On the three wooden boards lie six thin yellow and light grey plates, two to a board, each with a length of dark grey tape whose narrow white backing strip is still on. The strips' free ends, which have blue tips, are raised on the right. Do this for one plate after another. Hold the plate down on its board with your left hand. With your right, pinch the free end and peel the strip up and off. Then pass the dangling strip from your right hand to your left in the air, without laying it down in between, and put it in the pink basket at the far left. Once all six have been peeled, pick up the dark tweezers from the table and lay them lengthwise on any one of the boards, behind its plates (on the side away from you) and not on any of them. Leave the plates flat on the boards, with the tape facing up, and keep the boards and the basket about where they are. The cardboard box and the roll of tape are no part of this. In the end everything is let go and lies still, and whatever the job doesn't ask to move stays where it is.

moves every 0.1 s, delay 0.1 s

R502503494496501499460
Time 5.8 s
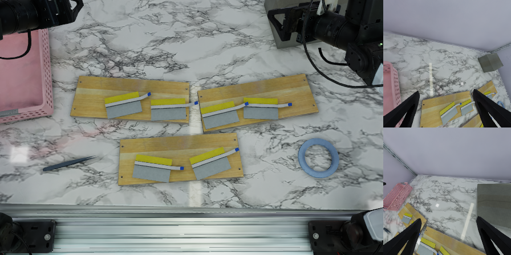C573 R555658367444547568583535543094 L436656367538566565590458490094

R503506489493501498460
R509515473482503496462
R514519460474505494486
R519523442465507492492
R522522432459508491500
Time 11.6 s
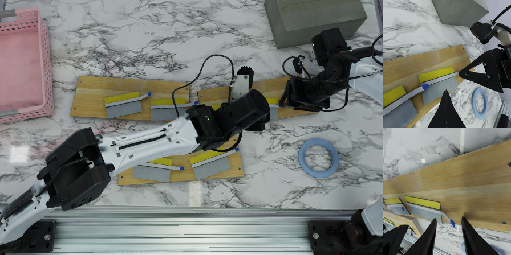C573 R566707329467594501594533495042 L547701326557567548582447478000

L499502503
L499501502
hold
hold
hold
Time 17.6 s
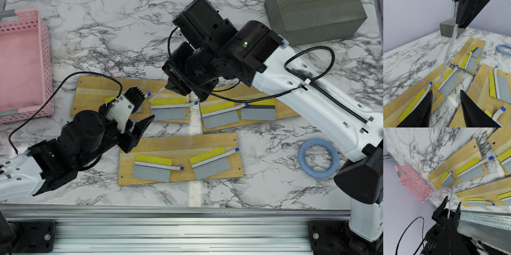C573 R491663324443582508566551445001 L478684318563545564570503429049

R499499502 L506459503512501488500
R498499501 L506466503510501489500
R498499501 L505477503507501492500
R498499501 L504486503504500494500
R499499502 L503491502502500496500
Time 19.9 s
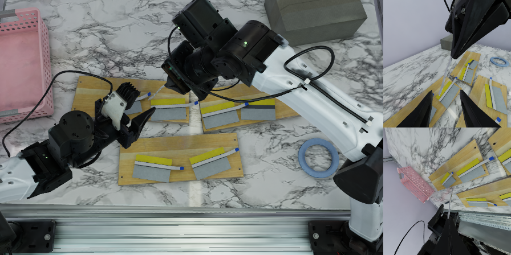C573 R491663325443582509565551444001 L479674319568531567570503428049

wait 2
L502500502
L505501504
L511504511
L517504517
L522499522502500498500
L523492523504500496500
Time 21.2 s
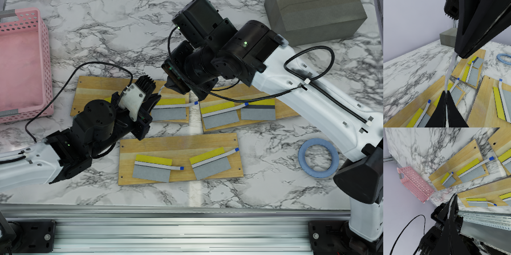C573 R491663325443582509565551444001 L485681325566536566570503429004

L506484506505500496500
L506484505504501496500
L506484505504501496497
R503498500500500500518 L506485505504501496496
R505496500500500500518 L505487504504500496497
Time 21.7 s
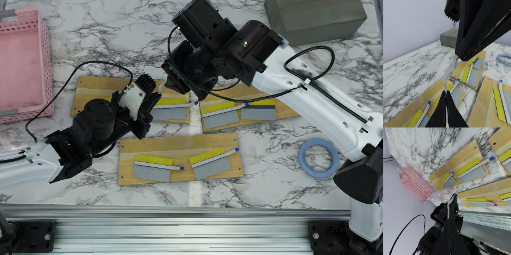C573 R491663325443582509565551444002 L486680326566535567570503429004

R511489501500500500515 L498487503501499498497
R517482500 L490489503498498501497
R525484501501496499500 L468492506492494505497
R531489502502494499500 L448492509486490507497
R543511502506484496500 L424495512480486509497
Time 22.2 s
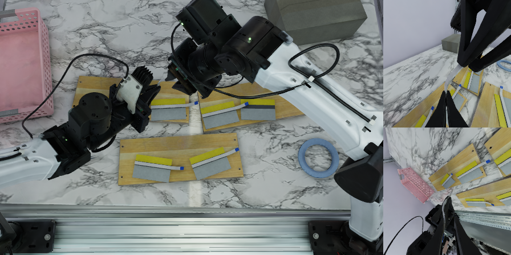C573 R493662326444583509566550444018 L484674329565532569572502430004

R553533500510475493500 L411503512475484511497
R565553501515463490524 L404516510469483513497
R570561506519455489524 L403527505465483514497
R570551509522450490515 L404532500462484514497
R568537510523448491500 L405532496462485513497
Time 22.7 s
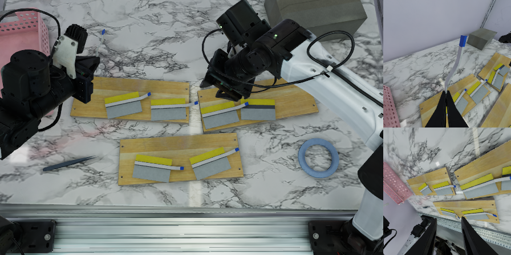C573 R517681328455589500585543470041 L449667342544550575588496452004

R554522507521453494500 L406529494462486513497
R543515504519460495500 L409529492462487512497
R527514499514471497500 L411540491460487511497
R516515496509481498500 L412547488459487510497
R508512496506489499500 L417559486461488509497
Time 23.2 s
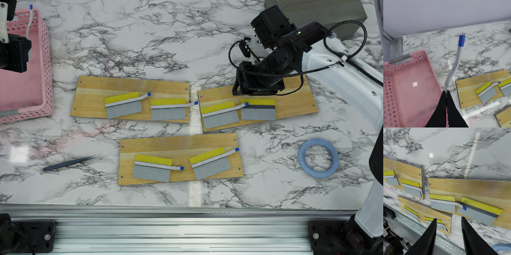C573 R534693332463593498591537517041 L410669352517576563598495479004

R505509497504494500500 L422566485463488508497
R505505498503497500500 L441573482469491507497
R505502497 L456574481474494506497
R505501496 L478568480482498504497
R506500495 L492562482488500502497
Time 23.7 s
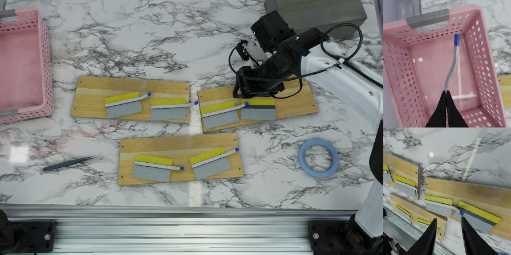C573 R535695333463593500590536525041 L383692354503593537600498497004

R506500494 L499550482492501501497
R506500493 L501543481493501501497
R505499494 L501530482493501501497
R503496497 L501521482494500501497
R502495500 L502517481493500500519
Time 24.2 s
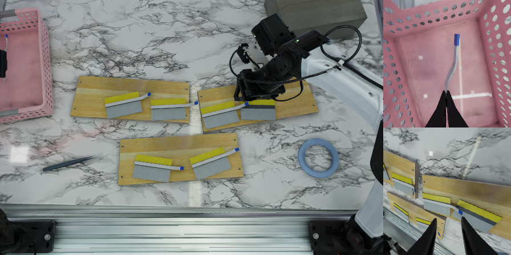C573 R536697331464593499590535525041 L381704355502593536600499497004

R501497500 L502517478491500500519
L503517476490500500516
R501502499 L503517475490500500500
R501502499 L503516477490500500500
R501502499 L503512481492500499500
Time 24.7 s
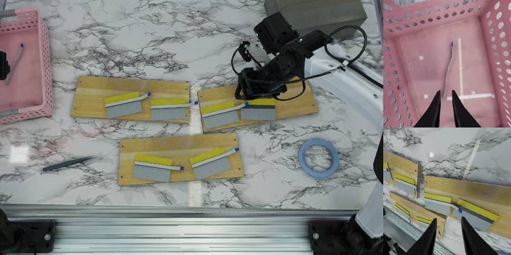C573 R536695332463593501590536526041 L381706353501594534600500497022

R500502499 L502498489495500500500
R500502499 L502488494
R500502499 L502465497
R500502499 L502441502
R500502499 L514420505505500499500
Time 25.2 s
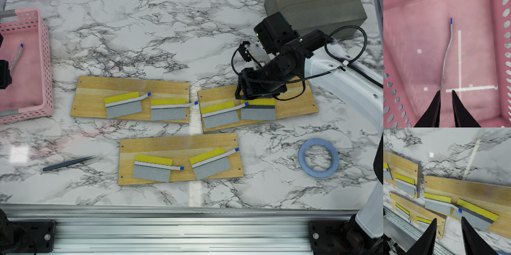C573 R536695332463593501590536526041 L382707347502597524600499498022

R500502499 L526407505508500498500
R500502499 L552422494509498494500
L573442487508497491500
L589467482507495488500
L594483479507493486500
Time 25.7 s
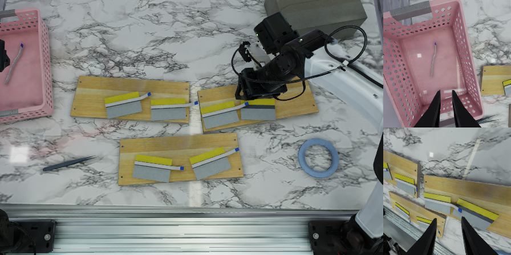C573 R536695331463593500590536526041 L396683348505595532600497495022

L594492480507491485500
L593490487510489484500
L592484493513488483478
L592482496514487483478
L592481496515486483489
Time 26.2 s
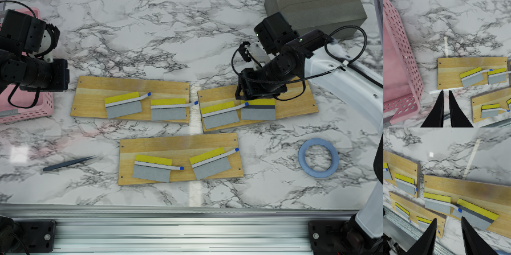C573 R536695331463593500590536526041 L433685336517593533599484495006

L593481497515486482500
L593482497514486482500
L593486498513486482500
R500504499498500500500 L594489500511486482500
R501506499 L598482503513486480500
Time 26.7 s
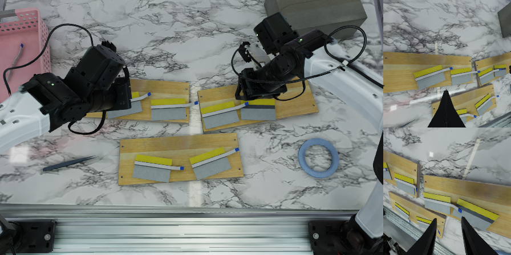C573 R536695331463593500590536526041 L469685327526586543596472498000

R501512498496500499500 L602475504515487478500
R501516497496500498500 L603474503515487477500
R502520496494500498500 L597485502514488478500
R502521496494500497500 L591495502512488479500
R502518496495500498500 L570507504510489482500
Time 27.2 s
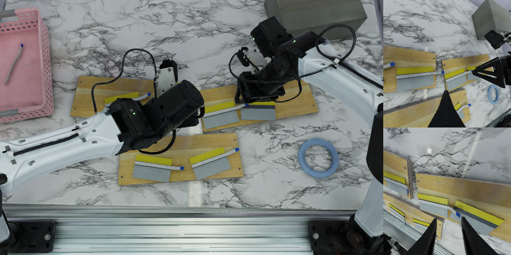C573 R537701330466594495591534524041 L505688322535577553591459500000

R501515497496500498500 L554513506509490484500
R501508498 L533512510508492486500
R500504499 L523507513507493487500
L518499512507495488500
L513497509506496490500
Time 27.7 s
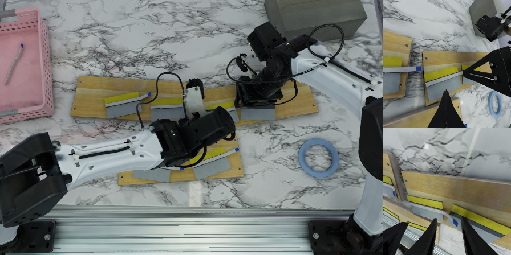C573 R537706329468594491592533522041 L519701321537572559588452503000

L509496506505497493500
L508495505504497494500
L507493504503497494500
L507493503503497495500
L506493503503498495500
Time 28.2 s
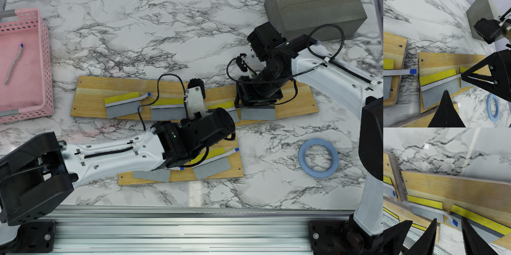C573 R537706329468594491592533522041 L520702322539569561586449503000

L506494503503498496500
L505494503502498496500
L503496502501499497500
L502498501
hold
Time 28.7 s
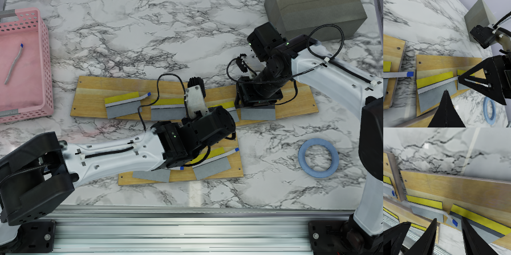C573 R537706329468594491592533522041 L521701323540567563584446504000

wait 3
L499503499500500501500
L499506498499500502500
L498514497499500504500
L496522496498500505500
L496528495498500506500
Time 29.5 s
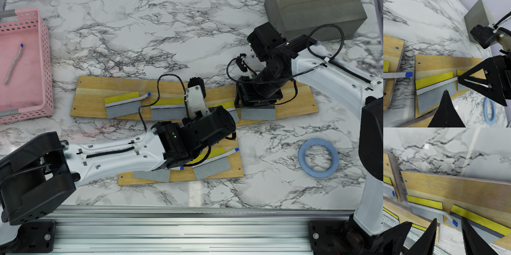C573 R537706329468594491592533522041 L521702323540567563584446504000

L496529494497500506500
L496523495498500505500
L497516496498500504500
R500500500499500500460 L497511497498500503500
R500500500499500500460 L497510497498500503500
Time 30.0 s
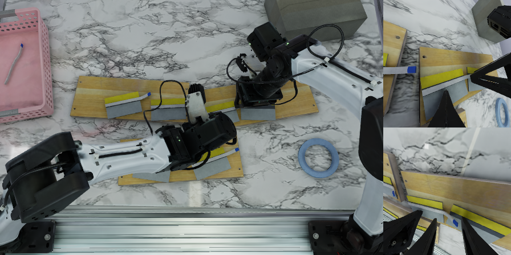C573 R537706329468594491592533522033 L521709322537569562586450505000

R500500500499500500476 L497510497498501503500
L497510496498501503500
L497510496498501503500
L496511497498501503500
L497510497498501503500
L497510496498501503500
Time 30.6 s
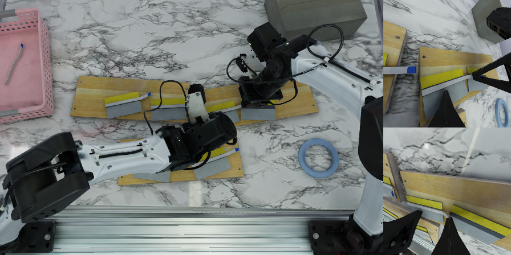C573 R537706329468594491592533522001 L521709322537569563586449505000

R495496500501501502500 L497510497498501503500
R490493498501502502500 L497510497498501503500
R485487496501506505500 L497505497
R481482495500510507500 L498501497499501501500
R478474494501513510500 L498501498
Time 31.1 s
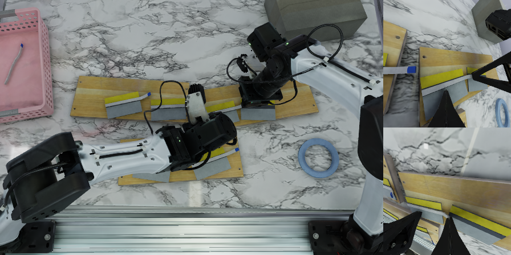C573 R537707329468594491593533519001 L521709322537569563586449505000

R474467493502515513500 L498501497
R472462493503516515500 L498501497
R474461494502518515500 L498501498
R479462496502519514500 L498501498
R481463498502520514500 L498501497
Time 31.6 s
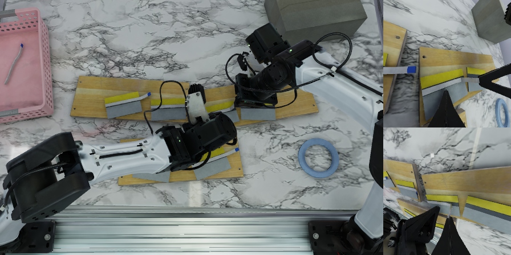C573 R531699327458591497591542503001 L521709322537569563586449505000

R481463498502519514500 L498501497
R481462499502518513500 L498501497
R485460501503514511500 L498501498
R490457502503511509500 L498501498
R498454503503507507500 L499496498
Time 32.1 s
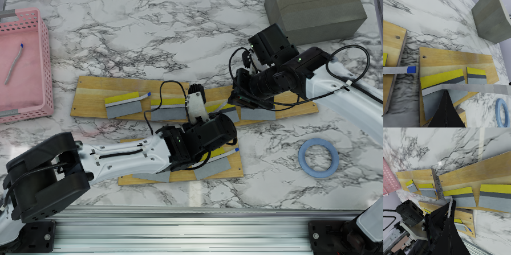C573 R526689326449586505585551485001 L521709322537569563586449505000

R503449505504504505500 L499491498500500499500
R506446506504503505500 L501476500501500496500
R509447504504502504500 L503461500502500494500
R510459502503502503500 L504447500504500491500
R509468500 L505434502505500488500
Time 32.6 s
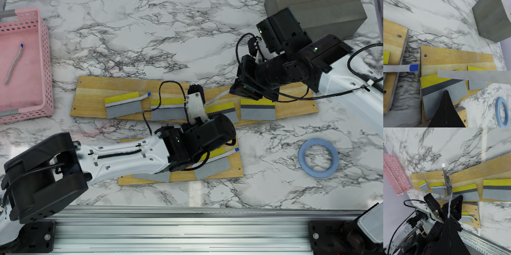C573 R526676327446584508582555482001 L520709321536570561587451505000

R498477498501502502500 L497425499511503488500
R489480498500503502500 L490417497516506488500
R472479499498507504500 L473415495525513493500
R459480499495511504500 L465414497533519496500
R446485497492515504500 L460417505540524499540
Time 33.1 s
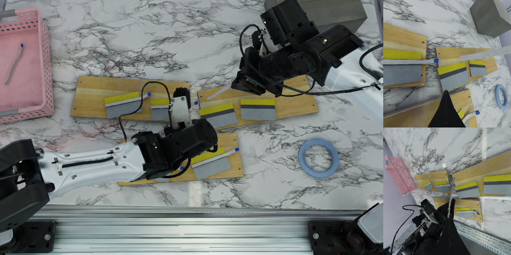C573 R524669327445583508580555478001 L508701314538570560590456495000

R443489497490518503500 L461418513545528501540
R443488499489521502500 L465419522548530501540
R444486502489522503500 L466420526550531502511
R451486503490521502500 L474421524547529501507
R459489502491520502500 L481423520544527500500
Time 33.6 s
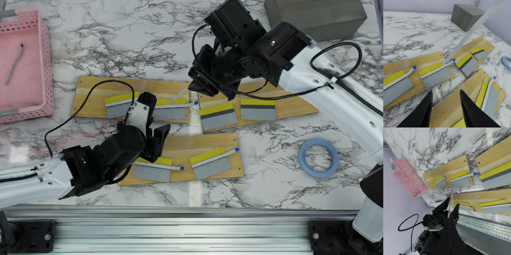C573 R500666324443582506574554459001 L484693313551556565585481450049

R474492502493516501500 L495428516536521496500
R485493502495513500500 L502435514530516493500
R494494503498509500500 L509443511523510491500
R498493504500506500500 L510449511518505489500
R499494503502504500500 L509450511515502488500
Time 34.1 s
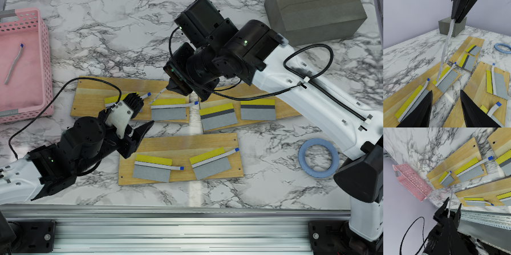C573 R491665324443582505567550445001 L478686315563546563570502429049

R498494503502503501500 L508450513513500487500
R498494504503503501500 L507451513513499487500
R497494504503502501500 L506451514512498487500
R497494503503502501500 L506454513511498487500
R497494502503501501500 L506462511509498489500
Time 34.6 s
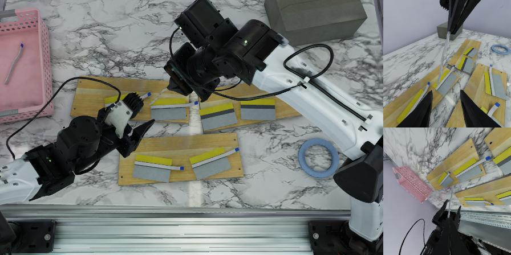C573 R492665324444583506566549443001 L478682316566541563568503427049

R497494502503500502500 L506472509507498492500
R498494503 L506481506505499495500
R499495503 L504487505503499497500
R500495501 L503493503
R501496500
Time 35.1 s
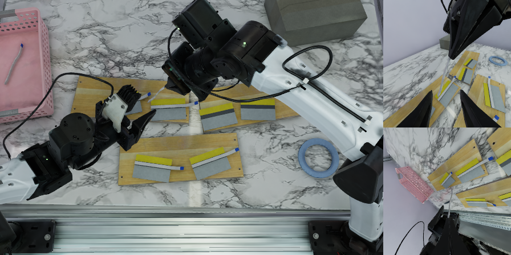C573 R491664324443582508565551443001 L480674318568530567569503428049

R501497500 L500503500
R502498499 L499504499
R502498499 L500504499
R502498499 L500504499
R502498499 L500504499
R502499499 L500504499
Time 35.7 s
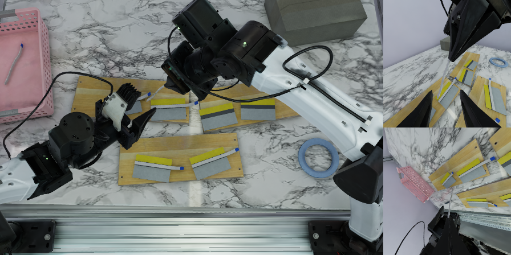C573 R490663325443582509565551444001 L480673319568530567570503428049

L500504499
R501502499 L500504499
R501503499 L500504499
R501503499 L500504499
R500502499 L500503499
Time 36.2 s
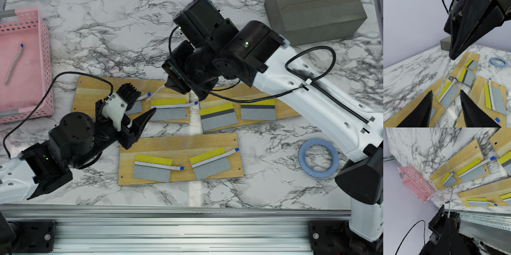C573 R491663324442581509565552444001 L480673319568530567570503428049

R500502500 L500503499
L500503499
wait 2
L502502502
L504503504
L511505510
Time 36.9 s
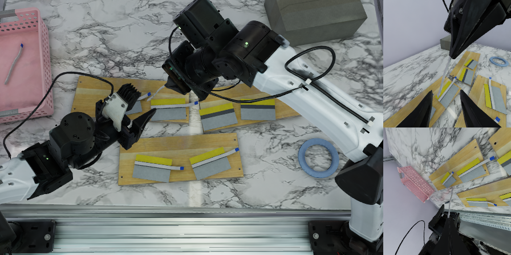C573 R491663324443581509565552444001 L480674319567531567570503428049

L517504516
L520501520
L520498521502500497500
L515493516503500496460
L510490513504500495460
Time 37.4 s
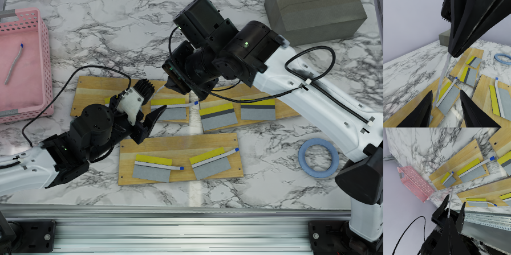C573 R491663324443581509565552444001 L486680323566536566570503428042

L505489508504500495465
L503489506503500496491
L502488506503500496500
L501488505503500496500
L502488505503500496500
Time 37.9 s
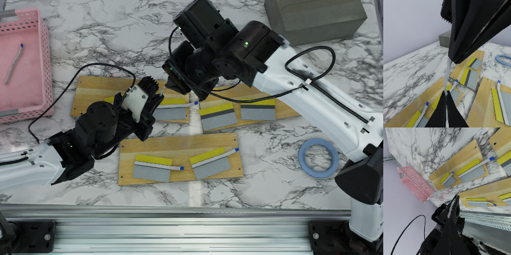C573 R491663324443582509565552444001 L487680325566535566570503428005

L502488505503500496496
R502498500499501500518 L502489505503500496496
R504496500499501500518 L502490503502500497496
R511488501500500500515 L496488503500499499496
R516480502 L488488503497498501496
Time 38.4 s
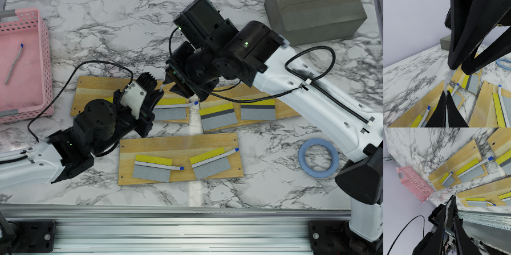C573 R491663324443582508565551444017 L488677326567530568570503429005

R521483500502497500500 L465491507491494504496
R525488497503494500500 L445491509485490506496
R533514484507483498500 L423496512479486509496
R539538472510474495500 L411506512473484511496
R546557463515463494524 L405518510468483513496
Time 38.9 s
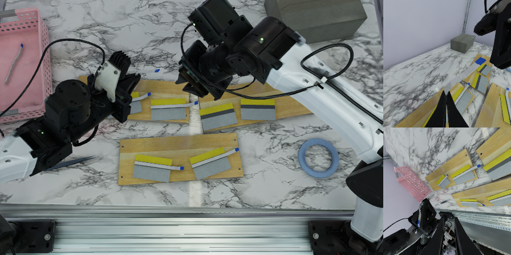C573 R500665322447585506572548450018 L471669334558536573578500438005

R545559464520455495524 L404528506464483514496
R545544466523450497515 L405532501462484514496
R544529468525448498500 L406532496461485513496
R537517474523453500500 L407530494462486512496
R533514477521458499500 L409532493461486511496
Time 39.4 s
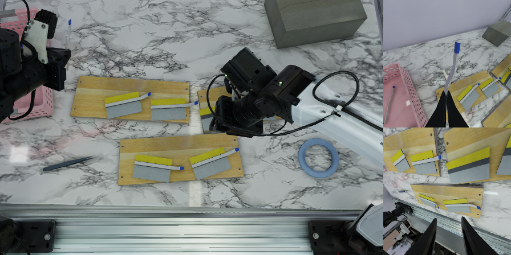C573 R521686305458591494591542500041 L432667346532562572593494464005

R522518487516470499500 L411543492460487511496
R514523493511480499500 L413549490459487510496
R507522499507489500500 L420562487462488509496
R503519502505495501500 L427569486464488507496
R501513503503498502500 L447575482470492506496
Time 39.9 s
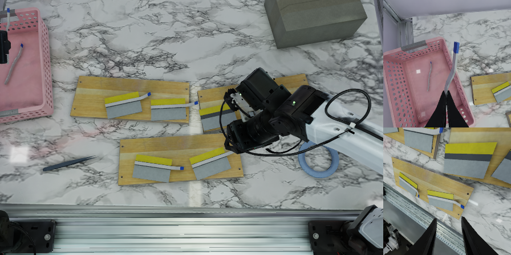C573 R528693300462592494586538534041 L395677355509586551599496490004

R500509503 L463574482477494505496
R501507502 L483566481484498503496
R502506501 L495559483490500502496
R503507500 L501549482492501501496
R503507499 L502540482493500501496
